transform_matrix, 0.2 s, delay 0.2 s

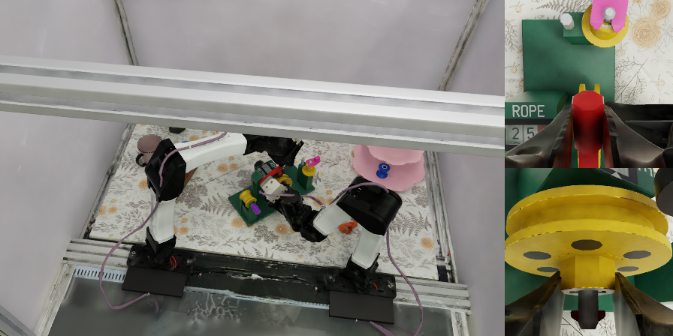R 256 -47 74, 84 44 -31, 54 -64 55, 32. L 300 -60 195, 46 -54 -71, -76 -65 0, 18. Camera -585 -59 1262, 62 8 -78, 13 -99 0
right matrix: -0.046 0.537 0.842 0.256 0.628 -0.641 0.443 -0.047 0.777 0.549 -0.308 0.074; gripper: 0.032
left matrix: 0.460 -0.760 0.460 0.300 -0.537 -0.650 -0.538 -0.060 0.708 0.001 -0.707 0.195; gripper: 0.018

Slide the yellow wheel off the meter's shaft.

right matrix: -0.047 0.540 0.840 0.247 0.624 -0.641 0.447 -0.053 0.780 0.545 -0.307 0.075; gripper: 0.000
left matrix: 0.460 -0.760 0.458 0.300 -0.538 -0.649 -0.538 -0.060 0.706 0.001 -0.708 0.195; gripper: 0.000
